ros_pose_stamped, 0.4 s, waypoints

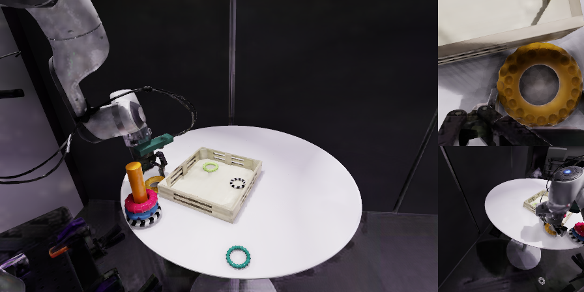R 461 157 8, 3 -28 -96, -99 -12 0, 88. Camera 185 -486 528, 61 63 -48, 72 -69 -1
pose: {position: {x: 0.4611, y: 0.1569, z: 0.0081}, orientation: {x: 0.742, y: -0.655, z: 0.104, w: 0.094}}
gripper: {position: 0.0876}

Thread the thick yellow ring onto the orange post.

pose: {position: {x: 0.4599, y: 0.1688, z: -0.0002}, orientation: {x: 0.741, y: -0.656, z: 0.107, w: 0.098}}
gripper: {position: 0.0878}
